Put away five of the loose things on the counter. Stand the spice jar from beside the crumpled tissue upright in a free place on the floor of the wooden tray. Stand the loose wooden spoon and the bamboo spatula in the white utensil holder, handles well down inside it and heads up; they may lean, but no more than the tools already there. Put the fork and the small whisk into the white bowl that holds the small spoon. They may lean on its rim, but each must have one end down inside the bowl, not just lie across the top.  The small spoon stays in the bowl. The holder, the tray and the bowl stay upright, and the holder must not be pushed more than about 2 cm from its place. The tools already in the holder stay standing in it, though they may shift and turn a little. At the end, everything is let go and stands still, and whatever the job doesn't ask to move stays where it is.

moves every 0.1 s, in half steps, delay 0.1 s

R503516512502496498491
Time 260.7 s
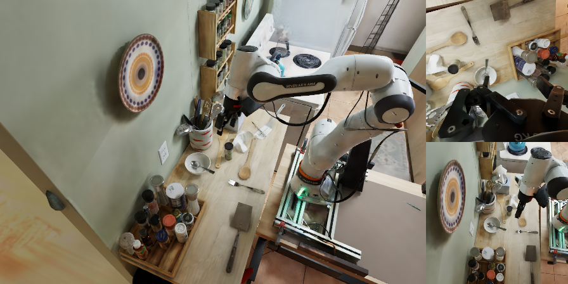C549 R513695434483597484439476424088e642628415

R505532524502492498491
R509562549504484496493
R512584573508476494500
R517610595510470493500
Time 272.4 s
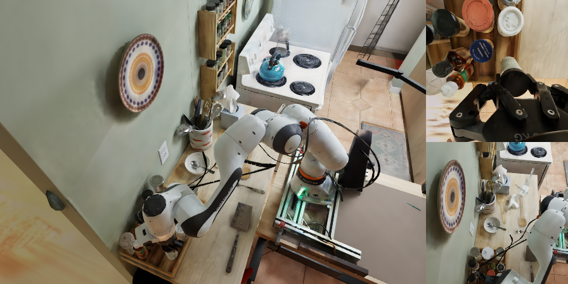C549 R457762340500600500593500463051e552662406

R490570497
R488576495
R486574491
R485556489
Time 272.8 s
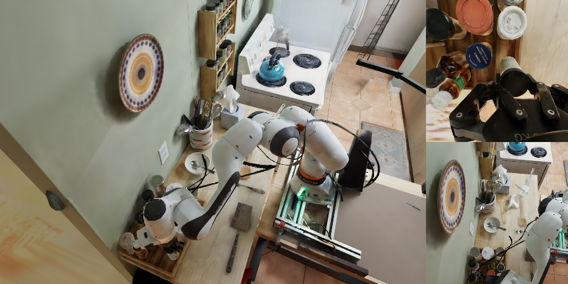C549 R458771341502600502593498463051e551665405

R485540489
R485524489
R485518489
R484512491
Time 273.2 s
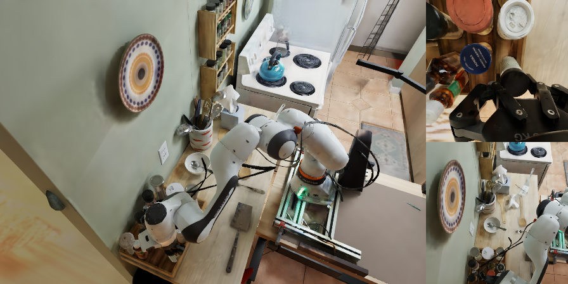C549 R458775341503600501593498463051e549668405

R484512491
R484510491
R486510491
R486510491
R486510491
R488510493
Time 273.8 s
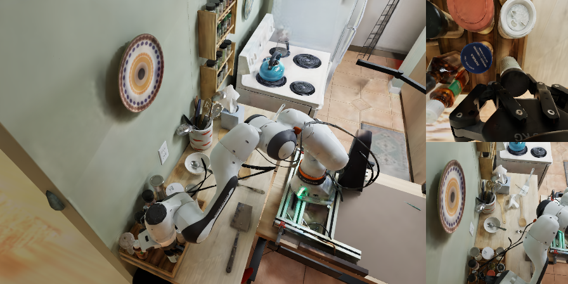C549 R457776340501600501593499463051e549668404

R492508496
R496504496
hold
hold
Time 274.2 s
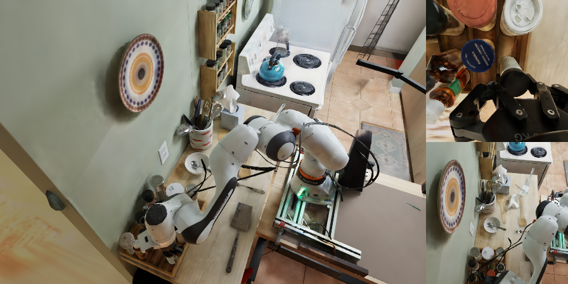C549 R456777340500600500593500463051e549669404

hold
hold
hold
hold
R502498502500500498515
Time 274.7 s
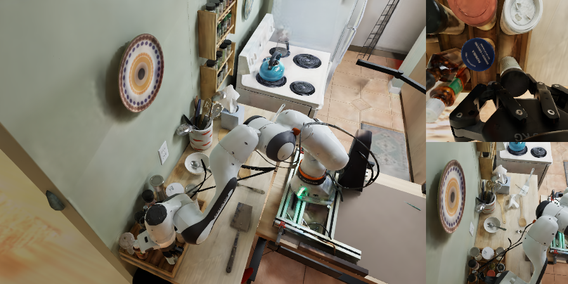C549 R456777339500600500593500463051e549669404

R502498502500500498515
R502498502500500498515
R502500502500500498509
R504502502
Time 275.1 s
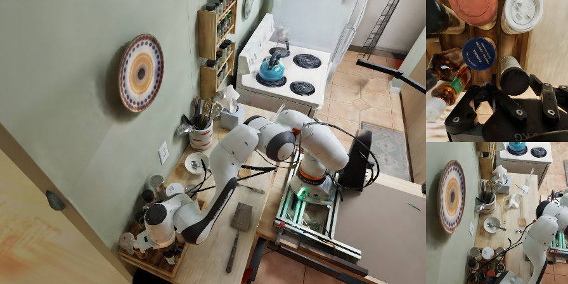C549 R456776339500600500593500463066e549669404

R506502502
R506502502
R506502502
R504502502
hold
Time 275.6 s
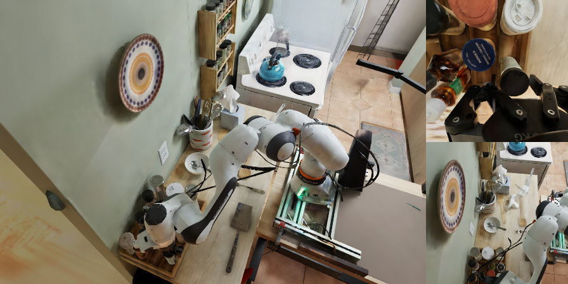C549 R456776340501600500593500463066e549669404

hold
R502482500
R500464500
R504442502
R510424505500502500500
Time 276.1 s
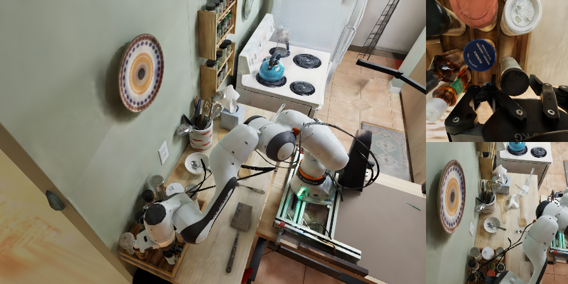C549 R455774340500600500593500463066e549668404

R531422518500510500500
R548428529500518498500
R585448555500530496500
R614466579502540496500
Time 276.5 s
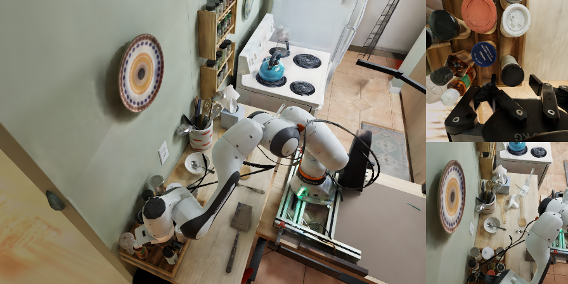C549 R457765342500600501590501456066e553661406

R639482598502550496500
R654490611504554498500
R663500620504558500500
R667504624504560500500
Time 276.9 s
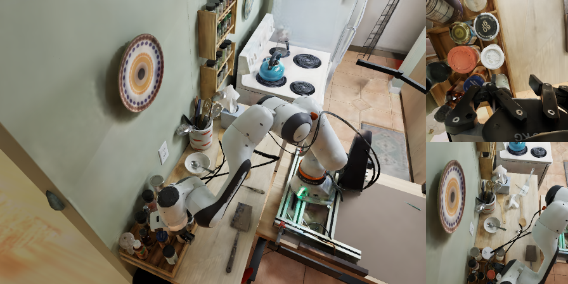C549 R474764354504600504576499435066e562648412

R665510628504560500500
R661512629502560502500
R655514633502560502500
R651514635502562502500
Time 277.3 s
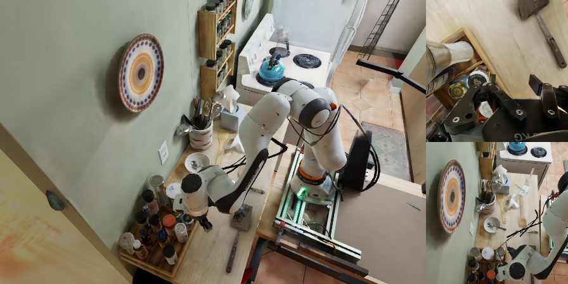C549 R494768371508600505555499416066e575637417

R644514636502562500500
R639516634502560500500
R635516634500560502500
R633518634500560502500
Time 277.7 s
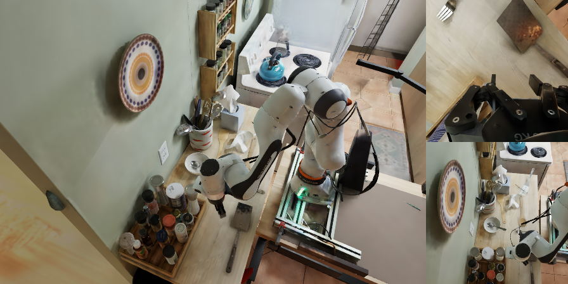C549 R512772390513599504528500404066e587630421

R631518634500560502500
R631518632500560502500
R629518630500560502500
R627518627500560502500
